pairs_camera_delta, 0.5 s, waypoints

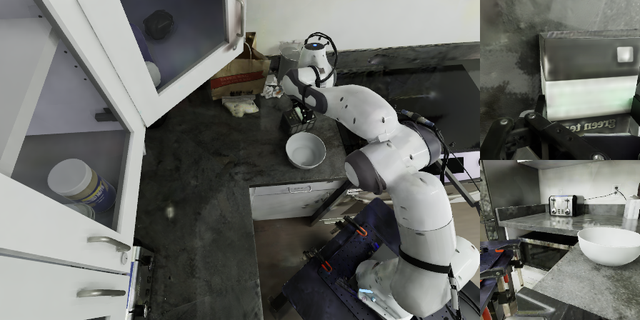R 267 -195 1176, 3 58 82, 35 76 -55, 88. Camera 1031, 0 -46 -89

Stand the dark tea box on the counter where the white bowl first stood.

position x=+3 y=+0 z=+2 rotation rx=+4.3 ry=-0.7 rz=+0.3 grip=+1
